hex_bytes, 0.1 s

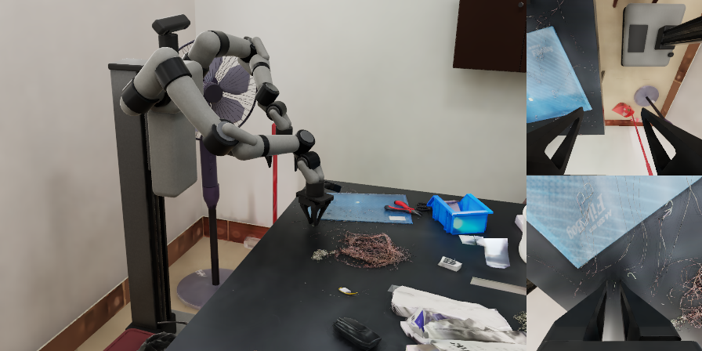R 156 799 1775, 0 100 0, 73 0 -69, 18. L 66 692 1988, -2 100 0, -94 -2 35, 89. Camera 815, 0 34 94, 100 0 0

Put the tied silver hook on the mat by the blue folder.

7968107027E280E80059C800800800800800800037
